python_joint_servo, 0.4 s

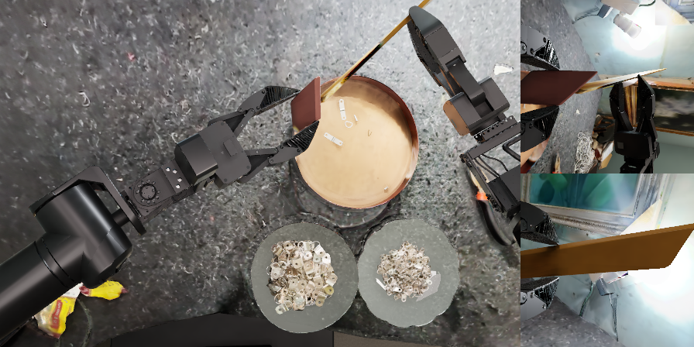R joints -28 -76 63 -112 -140 -16 19, 534 -247 238, 86 49 -15, 1 -31 -95, 43. L joints -20 33 -57 -100 32 2 -6, 428 -112 161, 49 -86 -16, -86 -50 4, 46. Camera 306 6 873, 4 -8 -100, -1 -100 8
right.servo_j([-0.491, -1.318, 1.107, -1.952, -2.440, -0.273, 0.340])
right.gripper.move(0.043)
left.servo_j([-0.344, 0.570, -0.994, -1.753, 0.558, 0.032, -0.106])
left.gripper.move(0.046)

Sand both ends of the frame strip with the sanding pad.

right.servo_j([-0.491, -1.319, 1.104, -1.952, -2.441, -0.275, 0.341])
right.gripper.move(0.000)
left.servo_j([-0.353, 0.561, -0.950, -1.821, 0.572, 0.123, -0.105])
left.gripper.move(0.000)
